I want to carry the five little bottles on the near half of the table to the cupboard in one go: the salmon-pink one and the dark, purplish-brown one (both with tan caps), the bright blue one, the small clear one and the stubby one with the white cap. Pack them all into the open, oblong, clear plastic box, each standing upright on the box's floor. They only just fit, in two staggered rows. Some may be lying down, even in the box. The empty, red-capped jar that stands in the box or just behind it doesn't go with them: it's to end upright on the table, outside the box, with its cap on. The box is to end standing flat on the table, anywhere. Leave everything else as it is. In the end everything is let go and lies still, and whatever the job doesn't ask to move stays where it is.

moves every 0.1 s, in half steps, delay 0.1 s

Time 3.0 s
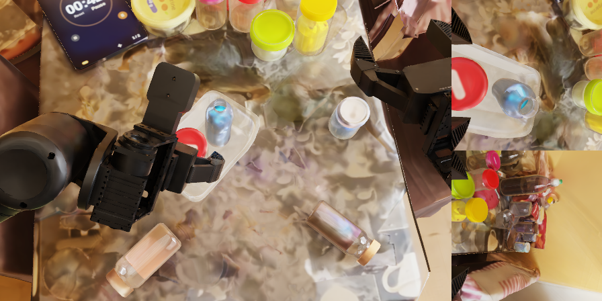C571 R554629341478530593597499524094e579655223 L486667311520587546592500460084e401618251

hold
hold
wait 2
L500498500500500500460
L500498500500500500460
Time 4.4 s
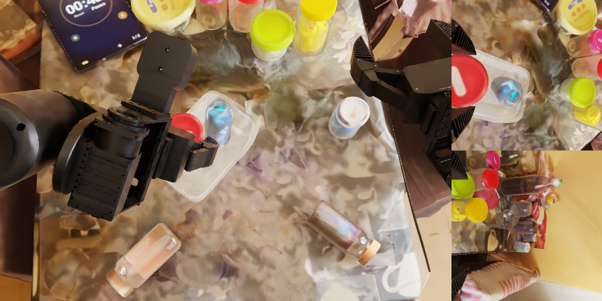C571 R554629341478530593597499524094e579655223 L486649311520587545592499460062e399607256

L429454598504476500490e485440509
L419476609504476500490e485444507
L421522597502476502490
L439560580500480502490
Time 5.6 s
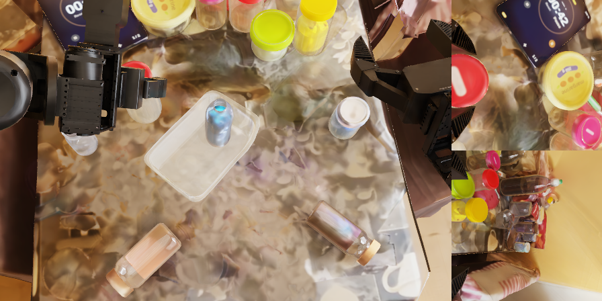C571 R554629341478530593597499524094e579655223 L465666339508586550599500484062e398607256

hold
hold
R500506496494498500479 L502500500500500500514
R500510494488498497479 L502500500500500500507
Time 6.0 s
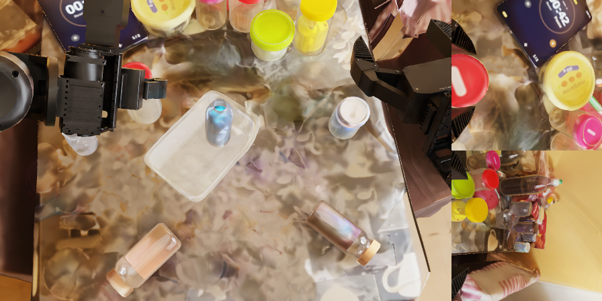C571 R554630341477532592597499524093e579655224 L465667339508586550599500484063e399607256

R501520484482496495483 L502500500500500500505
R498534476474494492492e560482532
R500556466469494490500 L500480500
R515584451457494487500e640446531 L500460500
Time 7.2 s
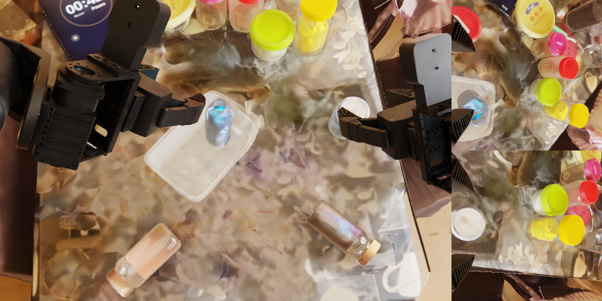C571 R553659325477576560593500536073e612637238 L486645325535578551583500444069e395601255

Re538466499 L552490465502512496500
L533500480
R498504496 L517504489
Re510492497 L506504494
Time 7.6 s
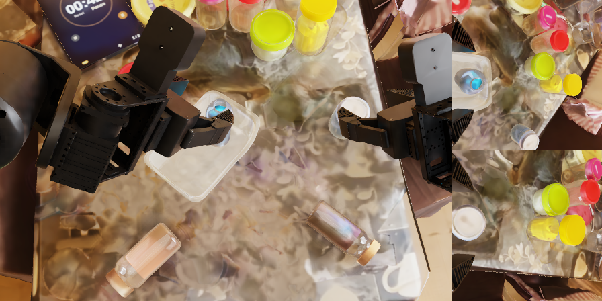C571 R553660325477577560593500536073e616633238 L495643319540576550578500438069e398604257

Re512488499
hold
hold
hold
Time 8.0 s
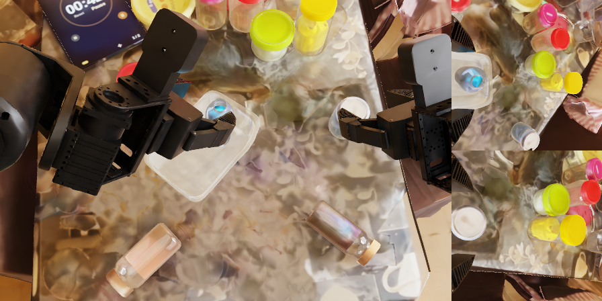C571 R553660325477577560593500536073e617633238 L495644319541576550578499438069e398604257

hold
hold
hold
hold
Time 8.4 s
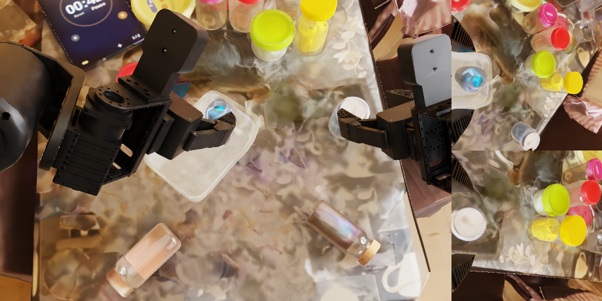C571 R553660325477577560593500536073e617632238 L495644319541576550578499438069e398604257

L502508500
L504516502
L510536507
L513550513
L515562513
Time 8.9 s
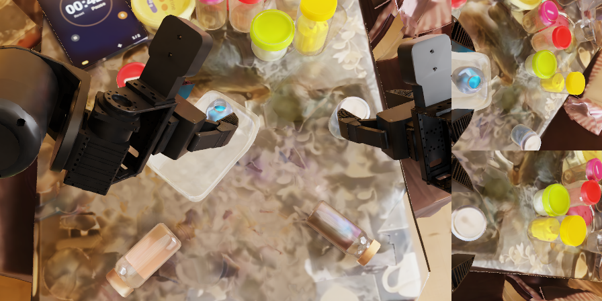C571 R553660325477577560593500536073e617632238 L496649320541576551578500437069e400607257

L513564515
L511552509
L508540507
L506526506
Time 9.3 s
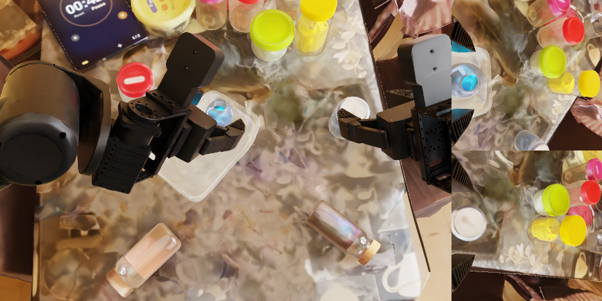C571 R553660325477577560593500536073e617632238 L499660323541576550578500437069e403612257

L504520504
L504510502
hold
hold
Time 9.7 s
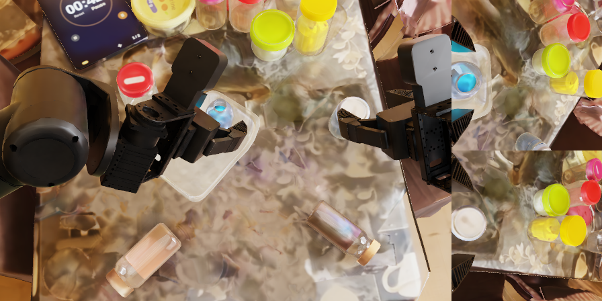C571 R553660325477577560593500536073e617632238 L500663324541577550578500437069e404614257

hold
L500500500500500500460
L500500500500500500460
L500498500500500500460
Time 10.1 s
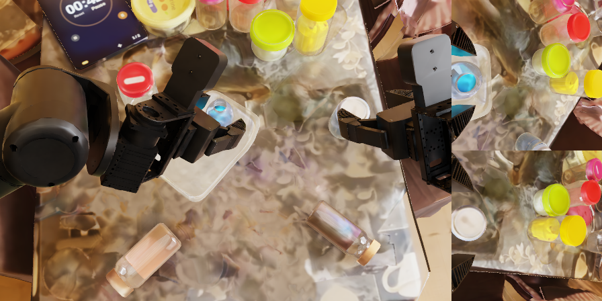C571 R553660325477577560593500536073e617632238 L500663324541577550578499437051e404614257

L500498500500500500460
L498492500500500500460
L498484500500500500460
L497478488
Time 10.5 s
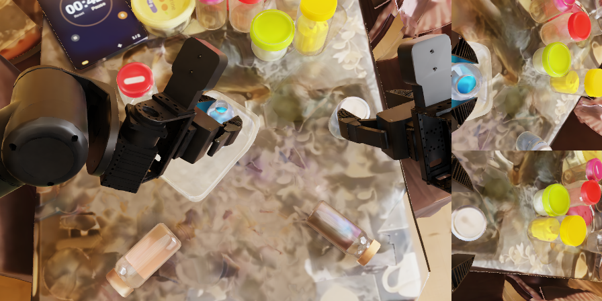C571 R553660325477577560593500536073e617632238 L500663323541577549578499437041e403614257

L494474476
L494484466
L494492464
L496498468
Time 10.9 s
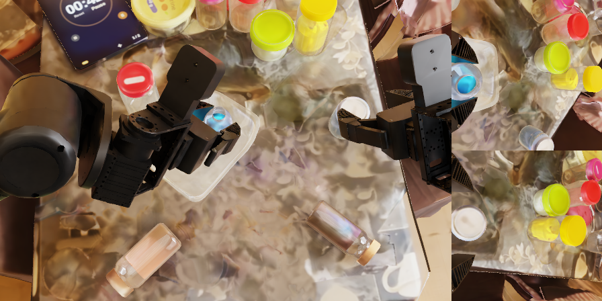C571 R553660325477577560593500536073e617632238 L499659318541577550578499437041e401613256

L495498480
L497496492
L498496498
L498496502
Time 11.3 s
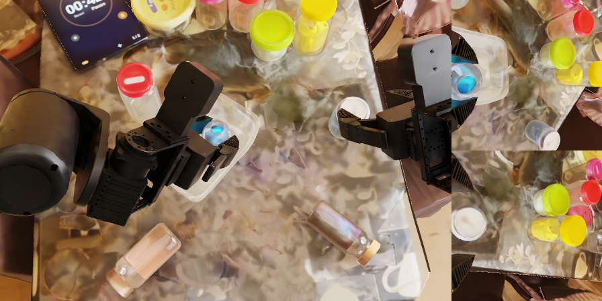C571 R553660325477577560593500536073e617632238 L499660314541577549578499437041e399613253

L498496502
L498496502
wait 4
R500512506 L502504498
R497524510 L506510496
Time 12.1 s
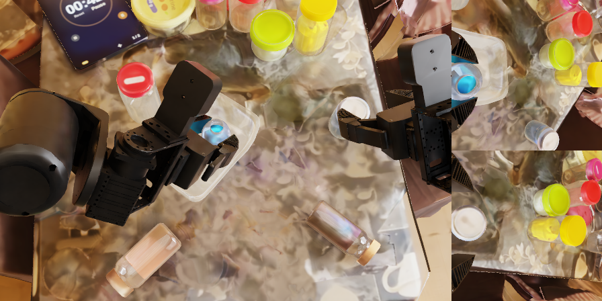C571 R553660326477576560593499536073e617632238 L498659314541577550578499437041e399613253

R493538510 L508516495
R493546512e504498494 L511520493
R495538508e514488497 L506516494
R500528504 L504514496
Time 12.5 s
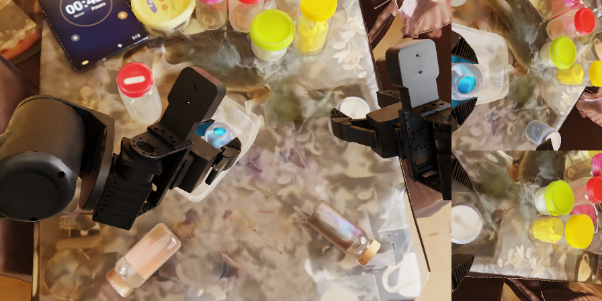C571 R552667328477576560593500536073e616634237 L499662313540576550578500438041e400614253

R498516502 L502508498
R498506500 L502506496
L502504498
L502502498
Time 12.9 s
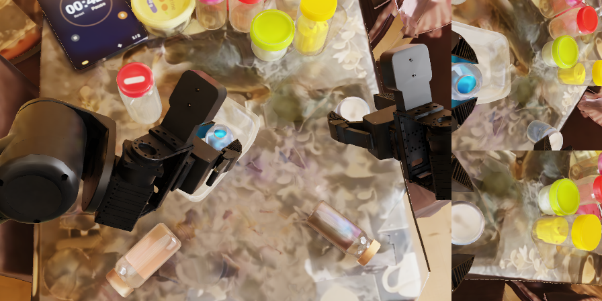C571 R552670329477577560593499536073e617633237 L500663313540576550578500438041e400615253

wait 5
R500500502500502500460 L500500500500500500514
R502500502500502500460 L500500500500500500507
R500500500500500502460 L500500498500500500505
R500498500500500500460
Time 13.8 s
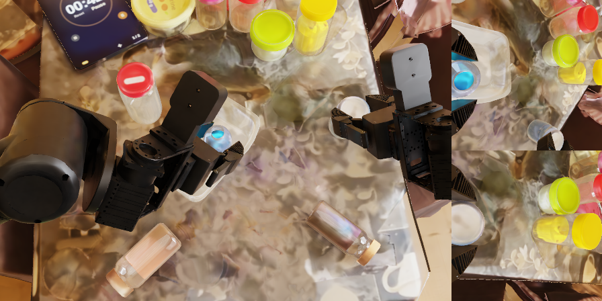C571 R551670329477577560593500536053e617633237 L500663313541577550578499438048e400615253

R502482500500500500460e511484509 L500478500
R500466500500500500460e515478517 L500456500
R488446503502504498490 L498424506
R466434502502506500490 L496406506
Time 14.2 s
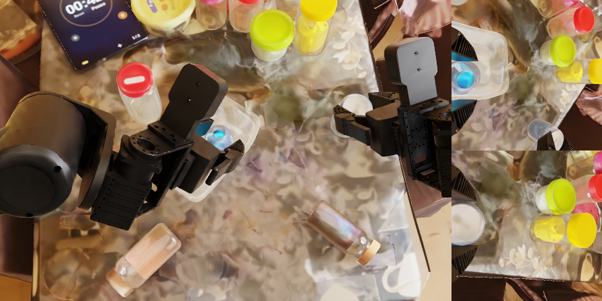C571 R551665328478577560594500535053e617631240 L500657312541577549578498437048e400612254

R432426503502508502490 L459424511502494504500
R408424502502512500490 L423450511498488506500
R392432499502510502490 L389480513495484508500
R390436497502508502490e492414614 L373496514496484506500e444476434
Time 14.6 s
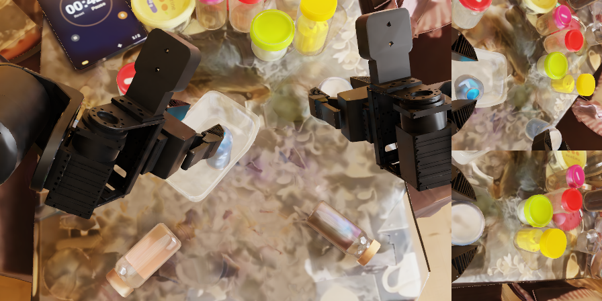C571 R537651329483577562596500526053e611629254 L489645313536579549581499442048e395604253

R388440497502508500490e507352635 L367512509494486506500e447482424
R392442497502508496490e479322641 L367520511494486506500
R384452494502510494490e433322634 L369530511494484506500
R384458498502512494490e396330617 L369536511492484505500
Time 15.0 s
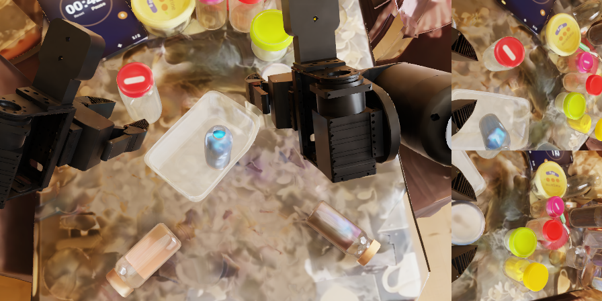C571 R515640328485577562598503519053e605608277 L463648315528583548586500450048e385599239

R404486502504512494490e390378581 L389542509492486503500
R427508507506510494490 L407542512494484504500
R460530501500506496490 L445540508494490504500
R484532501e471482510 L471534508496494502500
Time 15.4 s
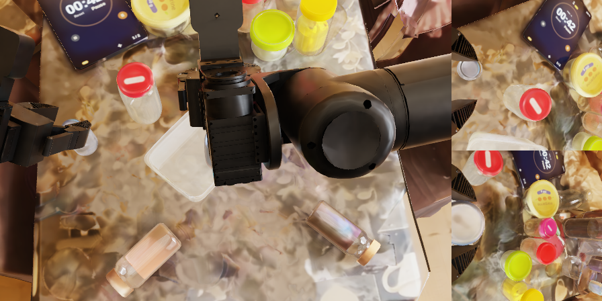C571 R496638327492577564599500512053e587588293 L442656317522586547591500458048e380596229

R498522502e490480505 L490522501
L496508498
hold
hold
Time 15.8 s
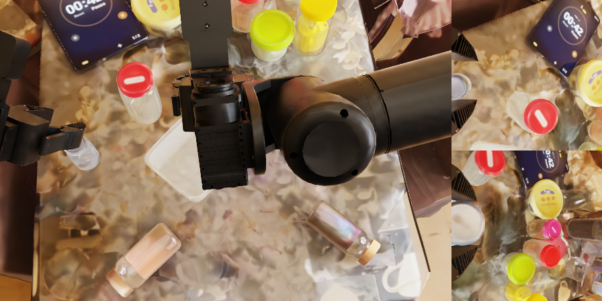C571 R495642327493577564599500511053e584586294 L440659318521586546591499460048e380597229

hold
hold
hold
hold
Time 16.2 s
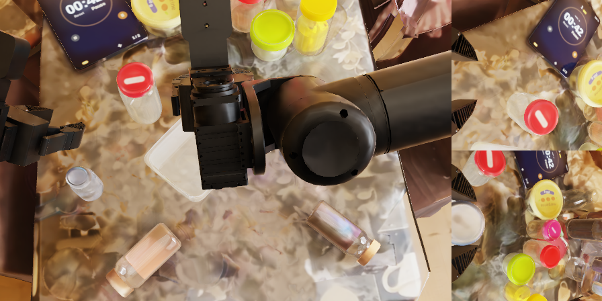C571 R495642327493577564599500511053e584586294 L440659318521587546592500460048e380597229

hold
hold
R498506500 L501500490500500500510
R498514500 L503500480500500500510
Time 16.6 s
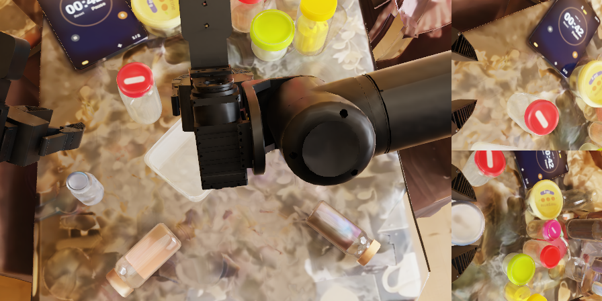C571 R495642328493577564599500511053e584586294 L440659317520587546592500460049e380596228

R500528500500496500490 L504500464500502500508
R500538500500492500490e500480500 L507498450
R506544500e496478502 L510504445
R506540500 L512510443
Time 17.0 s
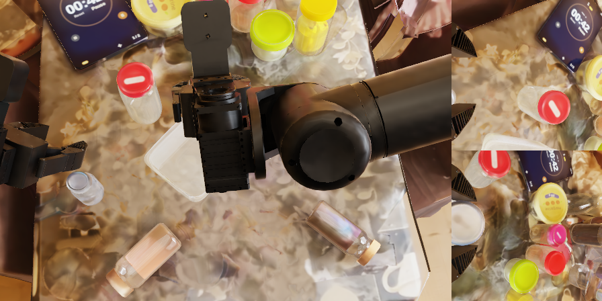C571 R494648328490577564599501514053e584585294 L441659310521586546591499460057e378593223

R502544496 L510526465
R502548496 L507542488
R504550496e490506501 L508540501
R504548496e490504503 L506534502
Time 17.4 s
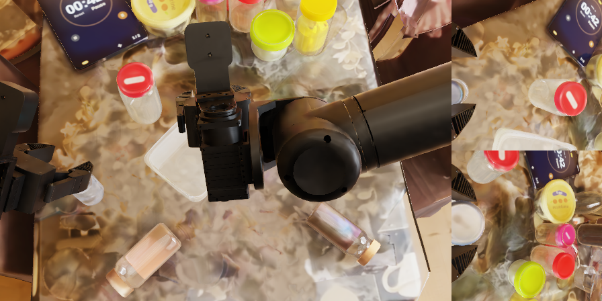C571 R494656328490576564599501514053e582587294 L442664304520586546591500459057e377592219

R504544498 L504524504
R502544498 L504518502
R502538498 L500514498
R502530502 L498510496
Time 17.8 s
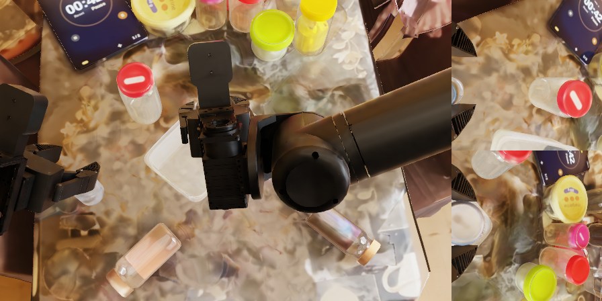C571 R495665328490576564599500515053e580589294 L443668306521586546591499459058e378594220

R500520502e490494503 L496508496
R502516500e490490503 L496508496
R502506502 L496508496
L496508496
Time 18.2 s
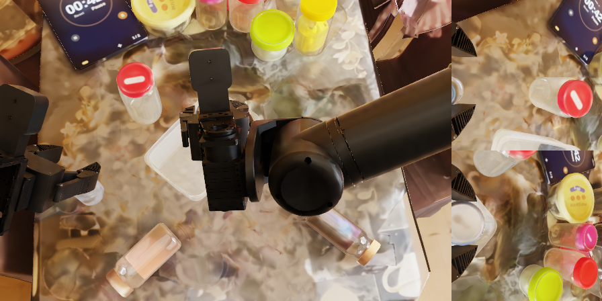C571 R495668328490577564599500515053e578589294 L443668306521586546591499459058e378594220

L498506498
hold
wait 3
L506500496
L511500491
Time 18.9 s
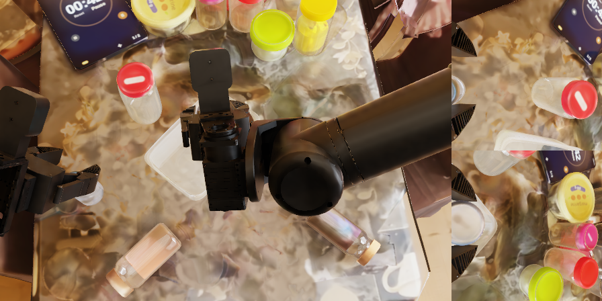C571 R495669328491577564599500515053e578589294 L443669305521587546591500459058e378595220

L510500477
L504500466
L498500470
L495502478
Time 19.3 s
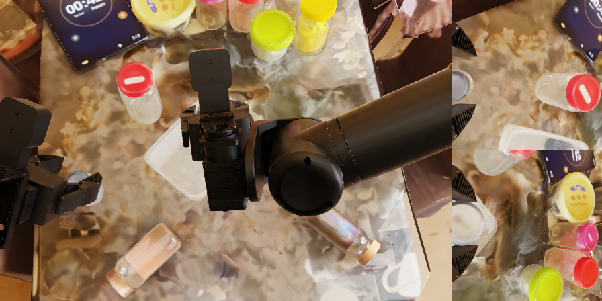C571 R495669328491577564599500514053e578589294 L444669301521586546591500459058e377593217

L497502488
L500502494
L502500496
hold
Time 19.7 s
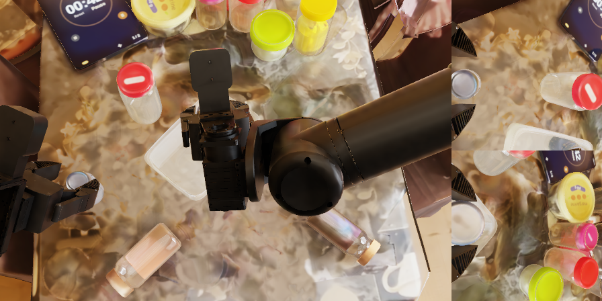C571 R495669328491577564599500514053e578589294 L443669299521586546591500459058e377591215

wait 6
R500500500500498500514 L500500500500500500460
R500498500500498500507 L500500500500500500460
R500498500500500500505 L500500500500500500460
L500500500500500500464
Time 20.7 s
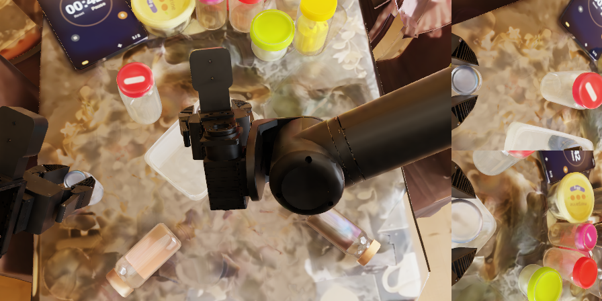C571 R495668328490576564599500515060e579589294 L443669299521586546591500459037e377591215

R498478498e498474502 L500486500500500500465
R500458498e502460502 L500472500500500500465
R504416496504494500500 L503448510
R513388489504490500500 L509432513
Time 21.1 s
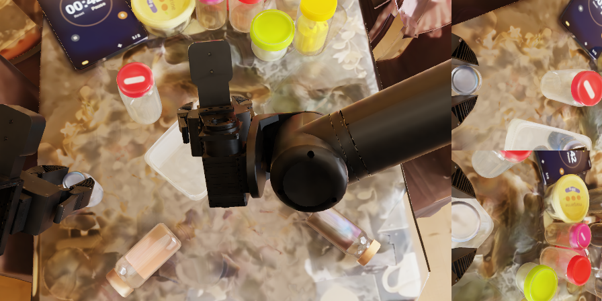C571 R495662328490577563599500515060e580583294 L444665298521587544591499459036e377590216

R530382470510478505500 L539424523
R549396451516468505500 L564424530
R575442427516466505500 L586432536
R590478414514464505500 L592442538
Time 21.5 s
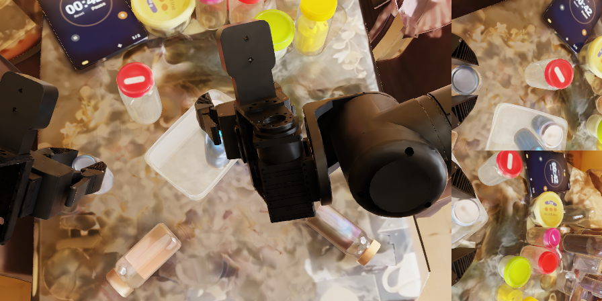C571 R503641321477570567595500532060e598572286 L453652301520587545592499460036e380594226

R599520402510466503500 L596460534
R599536404510470505500e655568336 L594472534
R599558404506474506500e643584283 L580490527
R596566408506476506500 L567504522
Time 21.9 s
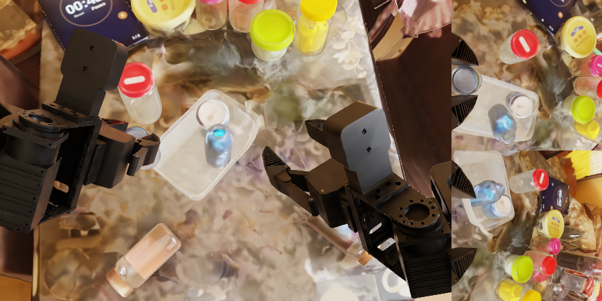C571 R523643303457561566583499556060e628579257 L472645307521587545591499459036e389602245

R592576410504474506500 L539514515
R590580414503476508500 L518518507e507492515
R585582424503476508500e476464320 L504512504e496480504
R583586423502474506500e480452406
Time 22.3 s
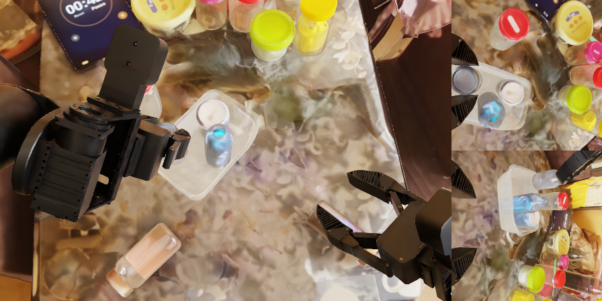C571 R538655287439552560569498572060e639588207 L480648309521587545591499459036e394604252

R562570446498484502500 L500498504
R538546472498492502500
R515522487
R506510494 Le498486502
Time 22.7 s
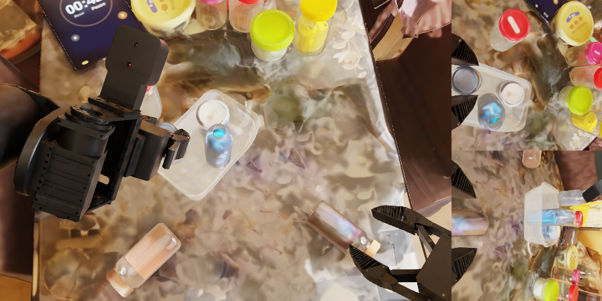C571 R549666278431550553561500580060e637583197 L480648310521587545591499459036e393603252

Le498486502
hold
hold
hold
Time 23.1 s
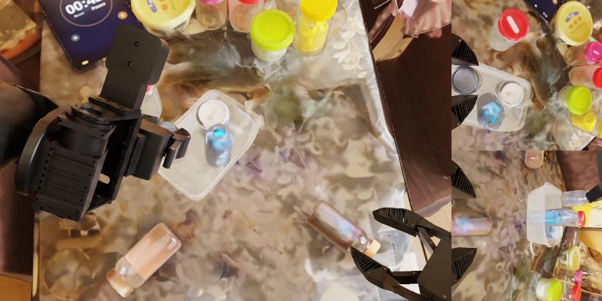C571 R549667278431550552560500580060e637583197 L480648310521587546591499459036e393601252

hold
R502508496500502500504 L498508500
R505514492500506500500 L498516502
R511532489 L498538500
R513542485 L498554498
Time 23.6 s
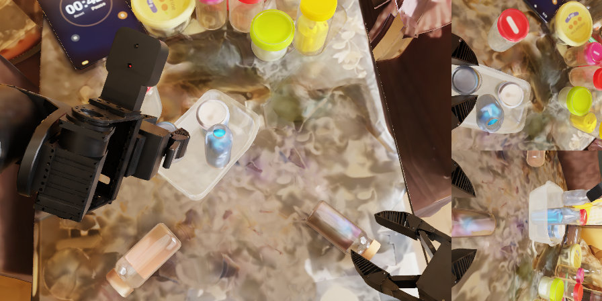C571 R550669277432550554562500578063e637584197 L480650311521586546591500459036e393602251

R519550485 L498566494
R521552485 L500568496
R517544487 L498556496
R513534489e506508530 L496542494
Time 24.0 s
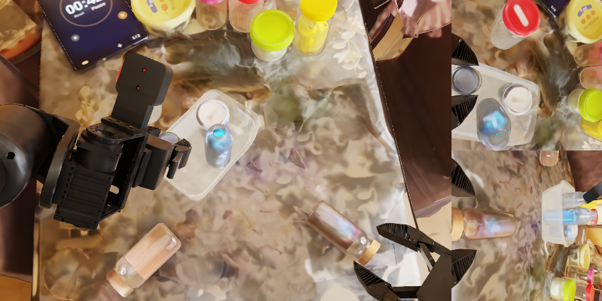C571 R553678274432550554562500578063e638587201 L479662311521586546591500459036e393607249

R508522495e506504530 L490526495
R508520495 L484518495
R504512496 L488512497
R502504500 L496510498
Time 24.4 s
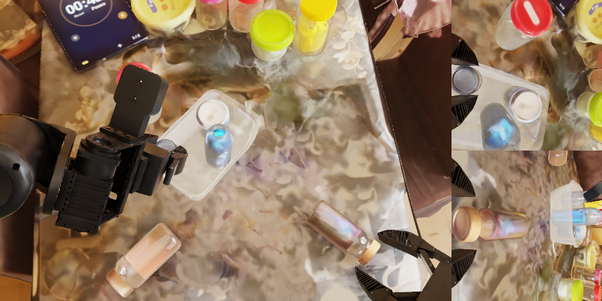C571 R555682272432550554562500578063e639588205 L477667310521586546591500459036e392608247

L500506498
L500504498
hold
hold
R500500500500502500460 L500502498500500500514
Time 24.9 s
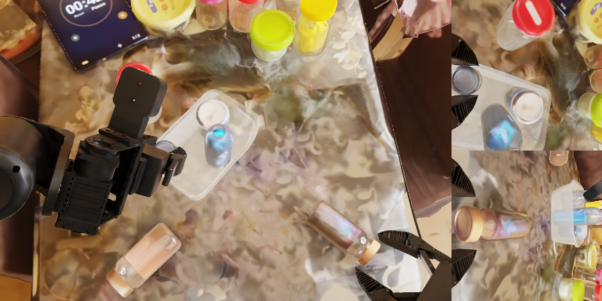C571 R555682272432550554562500578063e639588206 L477668310521586546591500459036e392608246

R500500500500502500460 L500502500500500500507
R500500500500500500460 L500500500500500500505
R500500500500500500460
R494482506500500500460 L500486500
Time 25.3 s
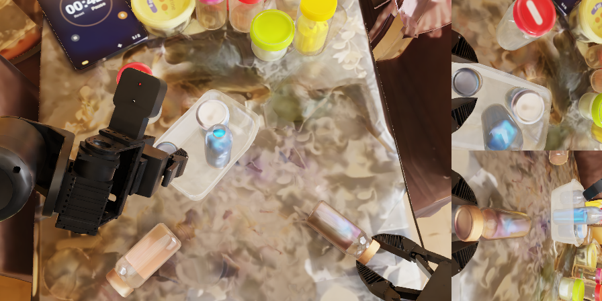C571 R555682272432550554563500578043e639587205 L477668310521586546591500459043e392608246

R485462511500500500460e499480488 L500472500
R468426524498492498490e497460478 L493466482512508495500
R456402529494484494490 L488470463525516490500
R449388537495470488490 L481486427529520486500
